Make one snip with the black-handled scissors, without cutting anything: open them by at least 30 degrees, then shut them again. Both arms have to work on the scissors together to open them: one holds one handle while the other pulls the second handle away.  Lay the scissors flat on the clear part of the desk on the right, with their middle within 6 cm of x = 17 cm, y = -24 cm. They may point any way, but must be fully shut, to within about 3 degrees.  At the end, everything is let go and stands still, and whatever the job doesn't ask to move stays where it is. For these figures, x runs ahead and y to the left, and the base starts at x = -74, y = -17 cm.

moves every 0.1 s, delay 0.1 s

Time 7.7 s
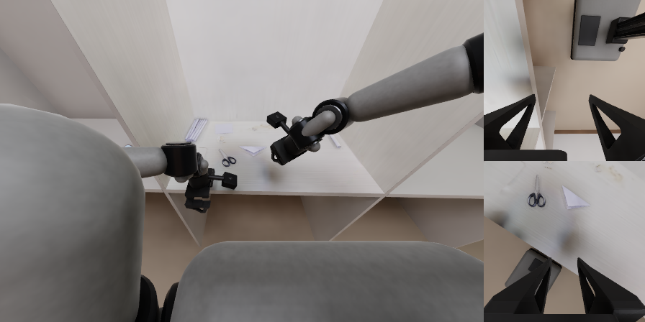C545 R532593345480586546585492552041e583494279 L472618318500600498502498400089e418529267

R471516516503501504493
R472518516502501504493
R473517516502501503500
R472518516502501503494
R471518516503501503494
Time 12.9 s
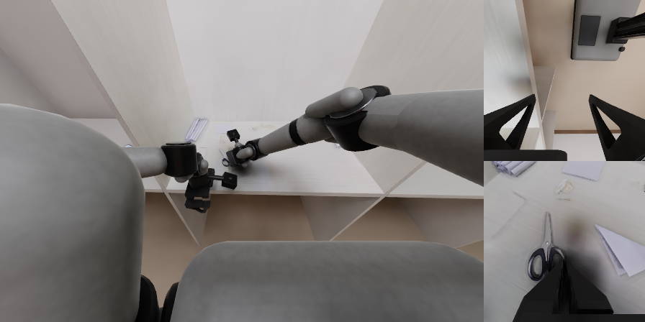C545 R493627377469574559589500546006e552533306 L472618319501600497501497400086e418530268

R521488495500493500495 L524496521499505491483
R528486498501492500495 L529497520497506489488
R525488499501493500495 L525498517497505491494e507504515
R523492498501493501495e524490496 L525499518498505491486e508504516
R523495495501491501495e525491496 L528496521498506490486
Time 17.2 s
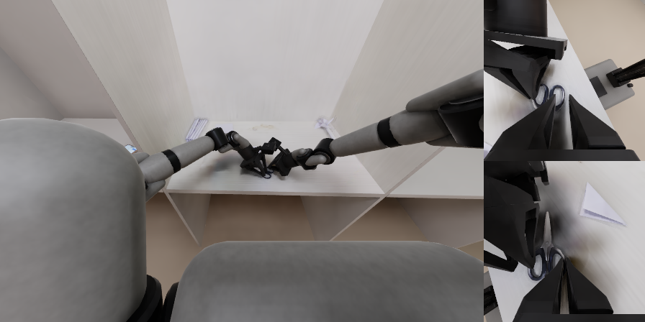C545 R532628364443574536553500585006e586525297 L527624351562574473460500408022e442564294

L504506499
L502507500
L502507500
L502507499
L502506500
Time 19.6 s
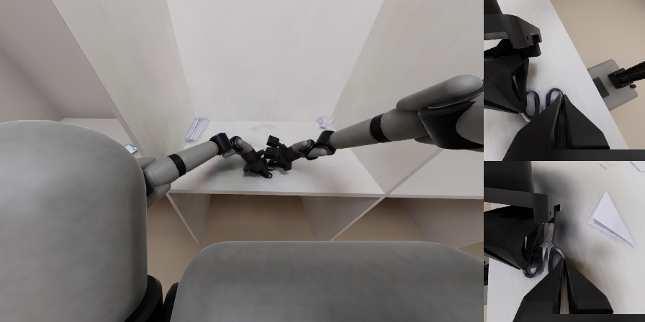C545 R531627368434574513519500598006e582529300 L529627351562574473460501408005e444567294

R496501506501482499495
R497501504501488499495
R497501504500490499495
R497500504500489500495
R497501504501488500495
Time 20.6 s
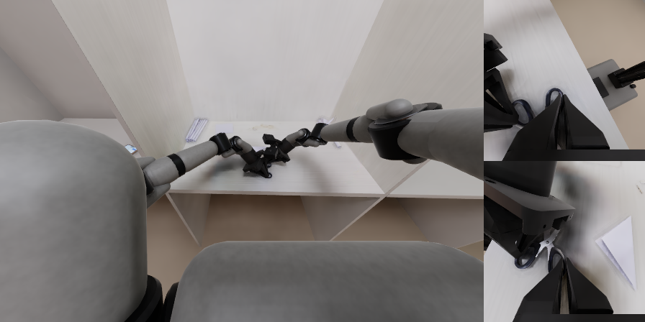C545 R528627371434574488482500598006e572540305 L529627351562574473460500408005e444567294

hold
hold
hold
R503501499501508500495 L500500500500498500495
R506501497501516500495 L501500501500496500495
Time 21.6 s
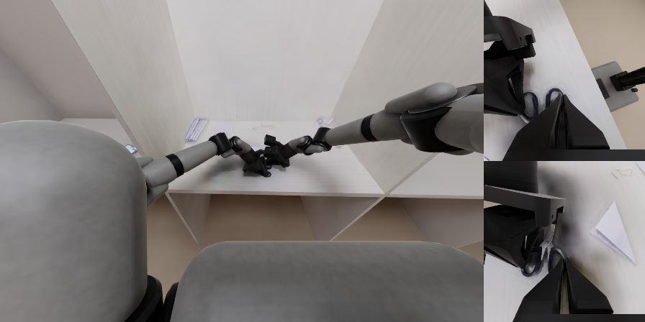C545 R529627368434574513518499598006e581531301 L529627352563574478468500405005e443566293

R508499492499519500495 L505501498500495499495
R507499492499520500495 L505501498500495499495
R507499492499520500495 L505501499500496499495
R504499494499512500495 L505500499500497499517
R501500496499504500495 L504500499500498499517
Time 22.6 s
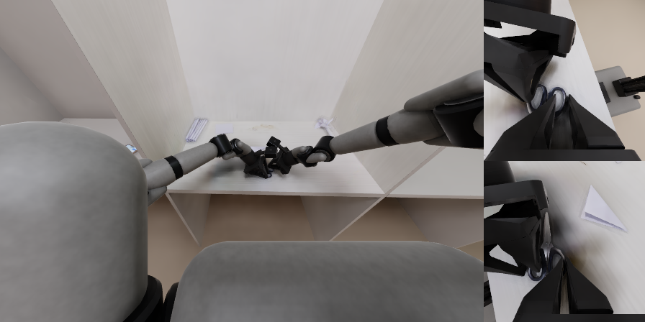C545 R532627365441574532547499588006e586526297 L529628352565574483475500403021e442567292

L503496499
L502493499
L501488500
L500484501
R501494500 L492475504
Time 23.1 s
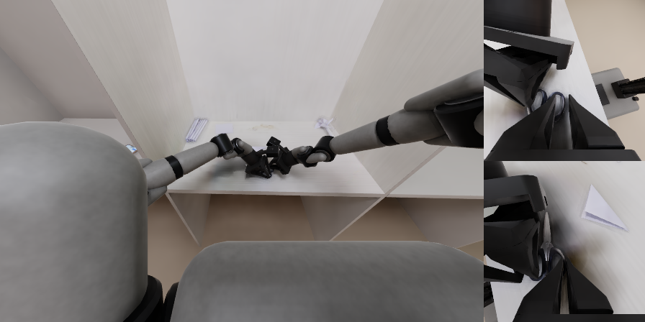C545 R532627365441574532547500588006e586525297 L531625351566573482475499403021e441566292

R501489500 L486468505
R500490501e506496496 L488477504
R503482507e507492495 L480477508
R504476508 L474473507
R505479508 L478479507
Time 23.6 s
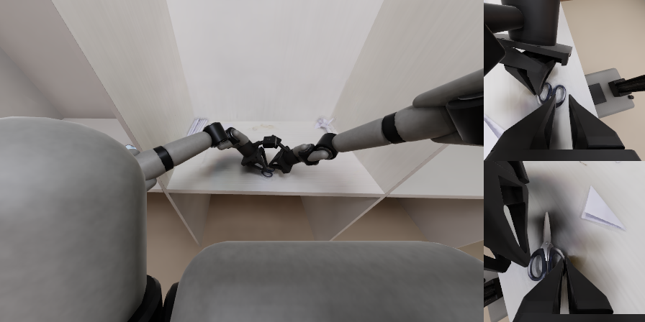C545 R533624364442575530547501588006e587523296 L524614353566573482475498403021e437560292

R505483510 L491488505
R504489509 L501496499
R504491508 L502497498
R504490510 L502497498
R504490510 L501498498
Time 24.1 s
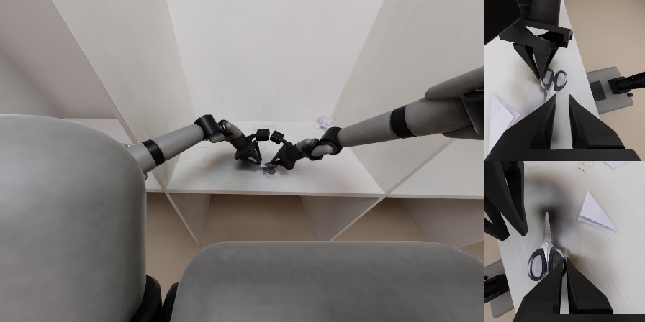C545 R534620365441575530546501589006e588521294 L521611355565574484476500403021e435557291

R504490510 L501498499
R504490510
R503491510
R502492509
R501493507
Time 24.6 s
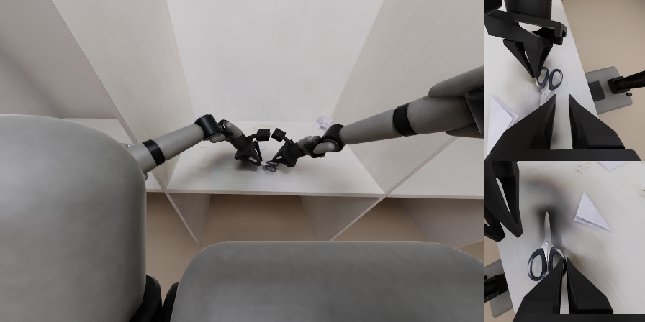C545 R536619366441575530546501589006e588520294 L521611354565574483475500403021e435557291

R500493506
R501493506
R501495505
R501497503
hold
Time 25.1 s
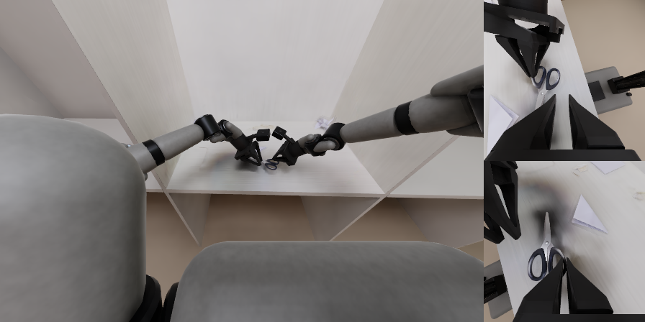C545 R536618368441575531547500588006e588520294 L521611354565574483475500403021e435557291

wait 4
R511500510
R522500520
R520501517
R517505512
R519505515
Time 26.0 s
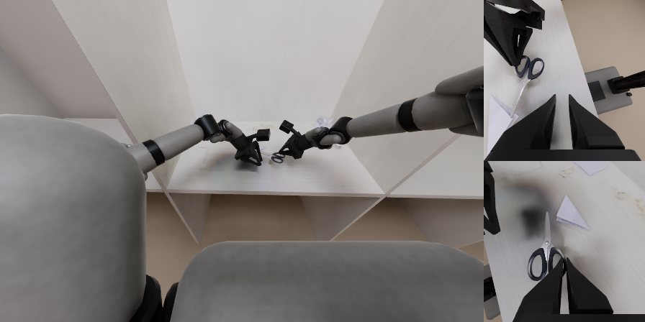C545 R544616375441574532548501588006e588522295 L521611354565574483475500403021e435557291

R524503521
R523504519
R520506519
R520506518
R521506518
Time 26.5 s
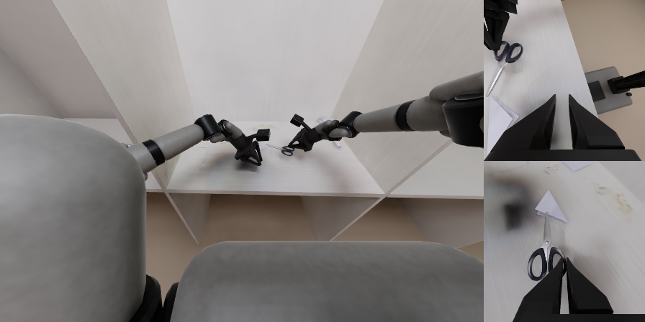C545 R558615387442574533549500587006e586528298 L521611354565574483475500403021e435557291

R520507519
R519507518
R515515515
R510520511
R505524507
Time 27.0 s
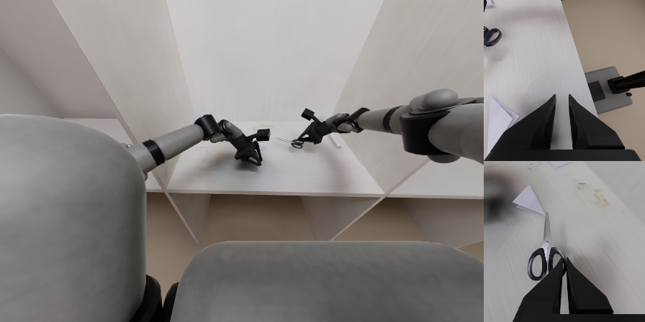C545 R571616398442574534549499587006e580537303 L521611354565574483475500403021e435558291

R500522504
R496518503e504511506 L499503500e499504500
R494519501e522504501 L495505503e499501499
R499517500e524504498 L496500502
R511514498 L500496500
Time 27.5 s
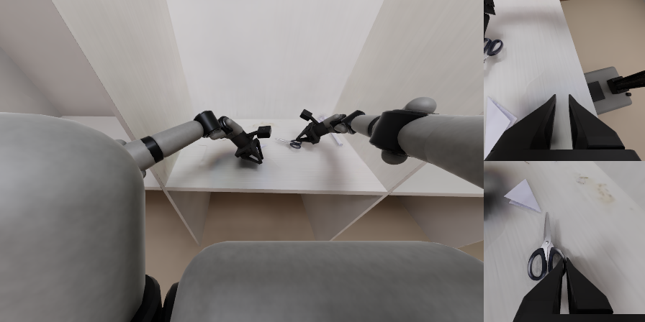C545 R567616400439573531546500589006e575540306 L520606353565574483476499403021e434554289

R507513497 L500497500
R499512498 L501497500
R496510499 L501497501
R499510498 L501498500
R501511498
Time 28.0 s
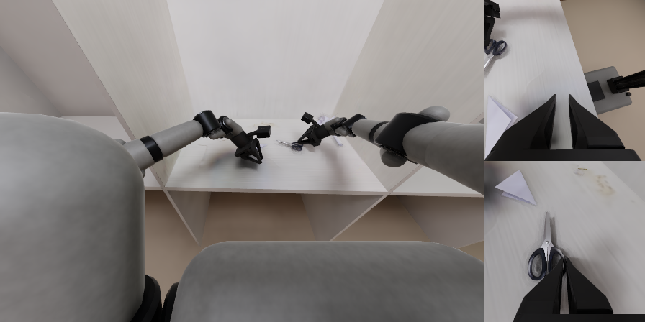C545 R569620399440573531546500589006e579543305 L520606353565574483476500403021e434554289

R501508498
R499506498
R499503499
R498503499
R499504498
R499504498
R498503499
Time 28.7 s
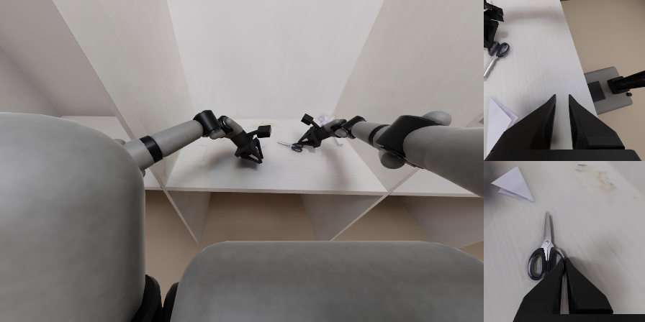C545 R570621399440574531547500588006e580544305 L520605353566574483476500403021e434554289

R499502499
hold
hold
hold
R500499500500500500517
R500499500500500500517
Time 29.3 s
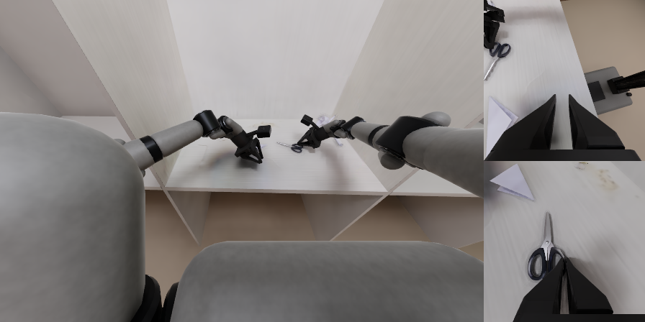C545 R570622399440574531546500589007e580544305 L520606353566574483476500403021e434554289

R500499500500500500514
hold
hold
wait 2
R500496500
R500493500
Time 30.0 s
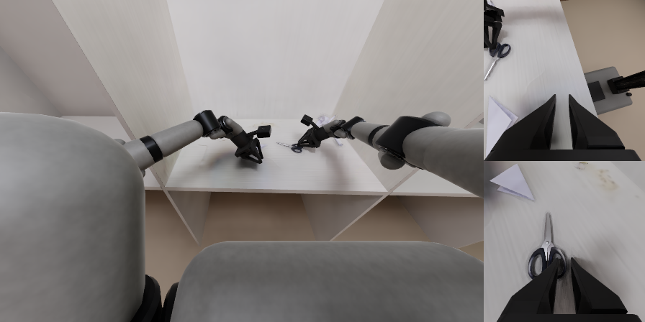C545 R570622399440574531546500589021e579544305 L520606353566574483476500403021e434554289

R500487501
R500481502
R502469501
R507461498
R519456496e533471482
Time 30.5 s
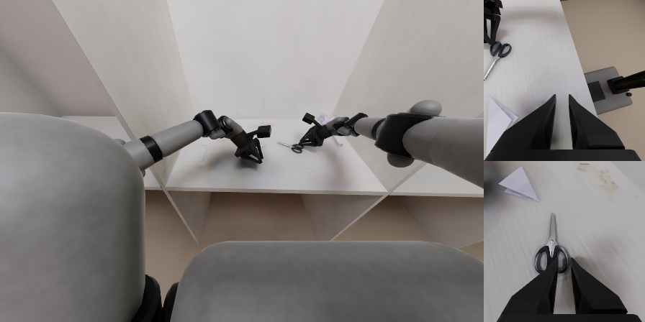C545 R571618397441575529546502589021e578540304 L520606353566574483476500403021e434554289

R529456493503501501500e541470479
R530474494502502499500
R518489498
R498497501
R494498501
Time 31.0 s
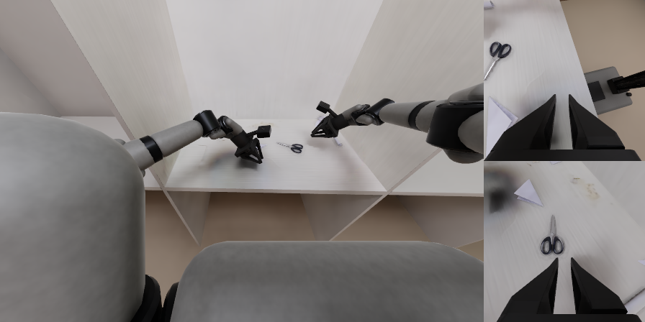C545 R580605395441575532546499589021e588531299 L520606353566574483476500403021e434554289

R494498501
R498498501
hold
hold
hold
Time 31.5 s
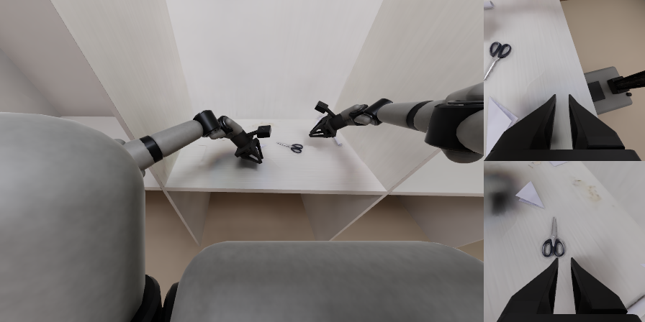C545 R578605395440574531546499589021e588531299 L520606353566574483476500403021e434554289

hold
hold
hold
hold
hold
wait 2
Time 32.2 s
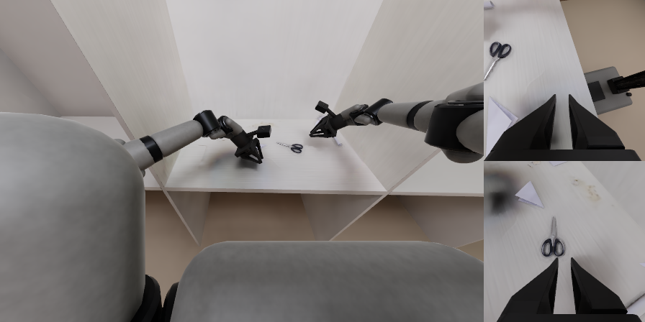C545 R578605395441574531546499589021e588531299 L520606353566574483476500403021e434554289

hold
hold
hold
hold
hold
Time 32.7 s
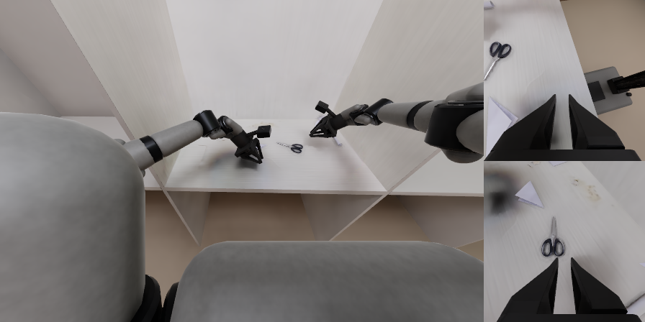C545 R578605395441574531546499589021e588531299 L520606353566574483476500403021e434554289

hold
hold
hold
hold
hold
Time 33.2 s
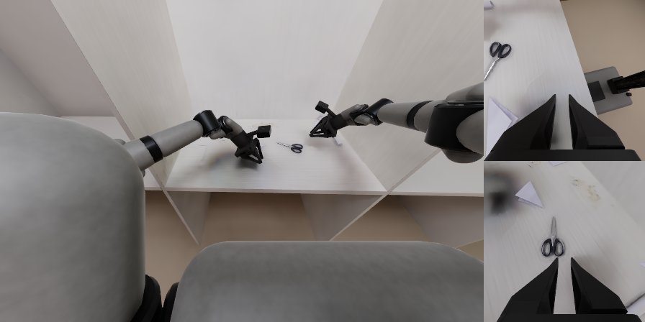C545 R578605395441574531546499589021e588531299 L520606353566574483476500403021e434554289

done
